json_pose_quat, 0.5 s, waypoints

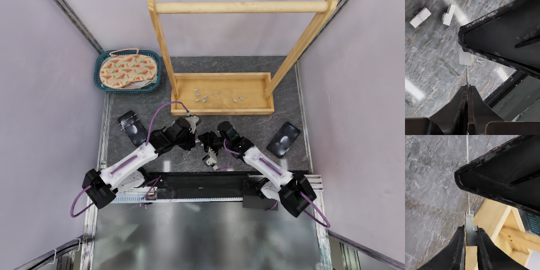R 215 33 136, -9 84 -53, 31 53 79, 8. L 189 62 135, 24 -53 -81, -43 -81 40, 0. Camera 47 10 1004, 21 2 -98, 9 -100 0
{"right": {"position": [0.215, 0.033, 0.136], "rotation": [0.116, -0.116, -0.868, -0.468], "gripper": 0.008}, "left": {"position": [0.189, 0.062, 0.135], "rotation": [0.250, 0.933, -0.184, 0.180], "gripper": 0.000}}

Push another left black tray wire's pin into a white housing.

{"right": {"position": [0.219, 0.034, 0.140], "rotation": [0.108, -0.116, -0.866, -0.474], "gripper": 0.000}, "left": {"position": [0.188, 0.064, 0.139], "rotation": [0.254, 0.930, -0.193, 0.181]}}
